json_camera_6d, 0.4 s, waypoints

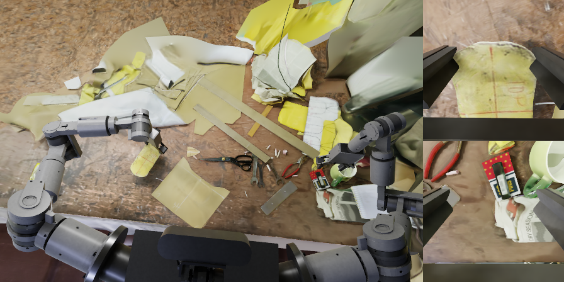R 496 113 1161, -1 42 91, 100 9 -3, 74. L -266 28 1285, -5 35 93, 84 52 -15, 68. Camera 1257, 2 -42 -91
{"right": {"position": [0.496, 0.113, 1.161], "rotation": [0.097, -0.903, 0.419, 0.995, 0.094, -0.030], "gripper": 0.074}, "left": {"position": [-0.266, 0.028, 1.285], "rotation": [0.543, -0.775, 0.322, 0.838, 0.524, -0.152], "gripper": 0.068}}

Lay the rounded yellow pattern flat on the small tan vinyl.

{"right": {"position": [0.496, 0.113, 1.161], "rotation": [0.098, -0.903, 0.419, 0.995, 0.095, -0.029], "gripper": 0.074}, "left": {"position": [-0.138, 0.102, 1.291], "rotation": [0.617, -0.725, 0.306, 0.786, 0.583, -0.205], "gripper": 0.064}}
